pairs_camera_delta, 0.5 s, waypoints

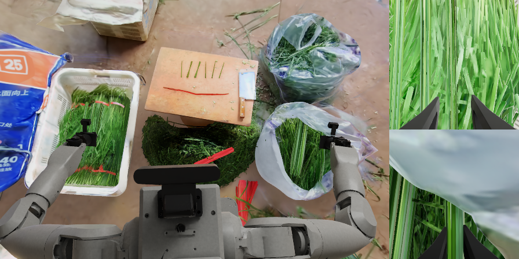R 679 60 1502, 4 -10 99, 99 12 -3, 16. L -540 34 1508, 4 -19 98, 100 7 -2, 34. Camera 1367, 0 -33 -94

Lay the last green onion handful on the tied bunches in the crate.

R: position x=-126 y=-43 z=-118 rotation rx=+0.6 ry=-11.2 rz=+2.8 grip=-5 | L: position x=+74 y=-29 z=-125 rotation rx=-0.5 ry=+4.6 rz=-1.9 grip=+1
